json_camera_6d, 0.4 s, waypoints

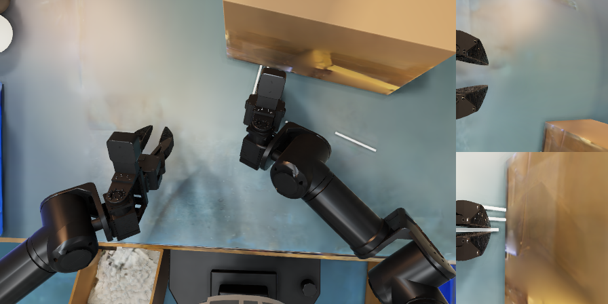R 108 -171 860, 21 -62 75, 97 24 -7, 4. L -162 -51 806, 11 -65 75, 99 10 -6, 29. Camera 871, -5 -5 -100
{"right": {"position": [0.108, -0.171, 0.860], "rotation": [0.135, -0.743, -0.656, 0.968, 0.240, -0.073], "gripper": 0.004}, "left": {"position": [-0.162, -0.051, 0.806], "rotation": [0.035, -0.752, -0.658, 0.994, 0.096, -0.057], "gripper": 0.029}}

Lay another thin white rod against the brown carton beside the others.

{"right": {"position": [0.108, -0.175, 0.858], "rotation": [0.131, -0.741, -0.658, 0.971, 0.231, -0.068], "gripper": 0.000}, "left": {"position": [-0.162, -0.051, 0.806], "rotation": [0.044, -0.755, -0.654, 0.992, 0.108, -0.058], "gripper": 0.030}}
